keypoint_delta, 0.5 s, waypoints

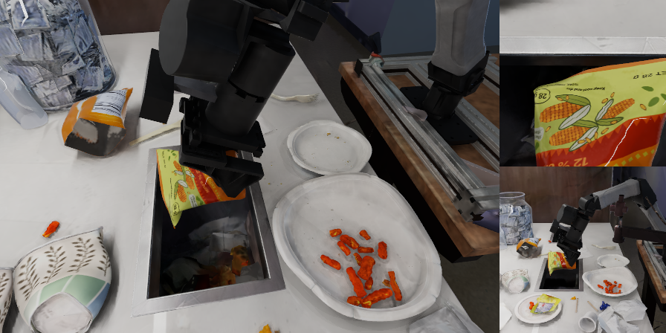R -27 301 261, -44 89 -7, -17 -1 99, 62. Camera 355, 0 74 68, 100 0 0

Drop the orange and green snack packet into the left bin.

R493516489494500524504501482
